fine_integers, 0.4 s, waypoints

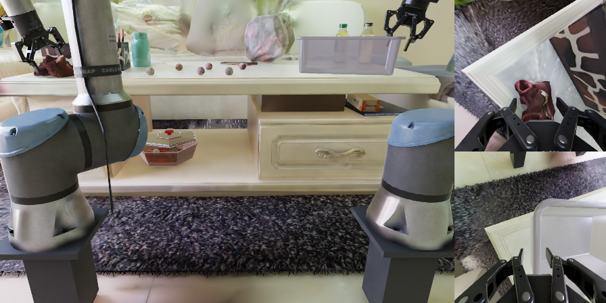R 533 -537 85, 8 24 -97, 30 92 25, 53. L 529 576 29, 28 -19 -94, 77 -54 34, 88. Camera -559 3 121, 94 0 -34, 0 -100 -1
53327,-53744,8469,4907,30399,3840,5256,52933,57598,2893,25050,13095,2369,8759

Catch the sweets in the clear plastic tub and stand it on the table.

53327,-53544,7869,5005,30404,3801,5221,52947,57564,2741,24953,13194,2286,8760
